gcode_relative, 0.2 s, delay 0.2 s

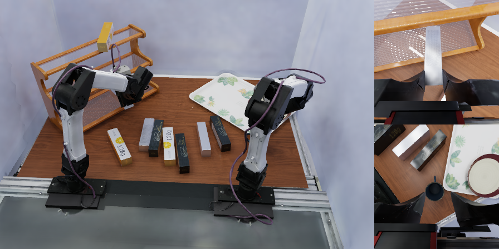R 258 -374 138, 38 60 -70, 87 -49 4, 75. L 399 195 111, 68 48 -55, 59 -81 2, 40. Camera -719 -123 1005, 74 3 -67, 5 -100 1

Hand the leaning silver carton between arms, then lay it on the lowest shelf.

T1 G91 G1 X0.0 Y0.0 Z0.0 A0.0 B0.0 C0.0 S75.8
T2 G91 G1 X4.8 Y6.3 Z-4.0 A0.7 B-0.2 C1.2 S0.0
